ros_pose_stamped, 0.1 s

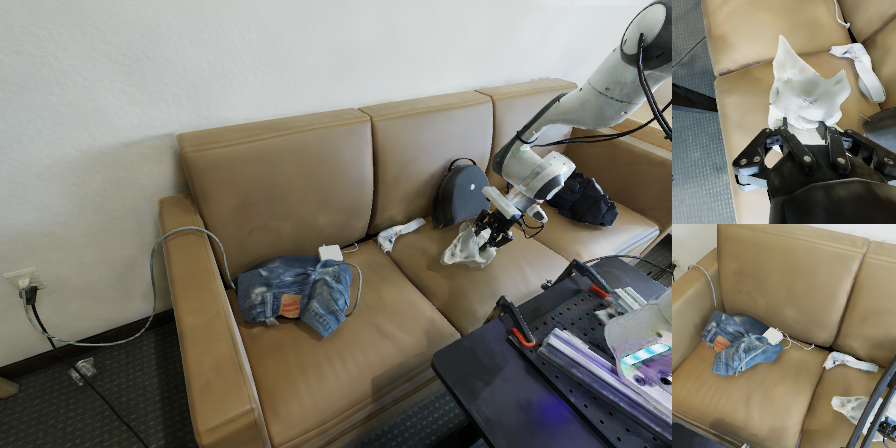R 459 -197 114, 12 43 -90, 96 -27 0, 54. Camera 43 607 835, 64 -38 -67, -46 -89 6
pose: {position: {x: 0.4594, y: -0.1967, z: 0.1143}, orientation: {x: -0.774, y: -0.590, z: -0.183, w: 0.137}}
gripper: {position: 0.0540}

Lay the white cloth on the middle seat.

pose: {position: {x: 0.4584, y: -0.1945, z: 0.1172}, orientation: {x: -0.774, y: -0.590, z: -0.184, w: 0.141}}
gripper: {position: 0.0136}
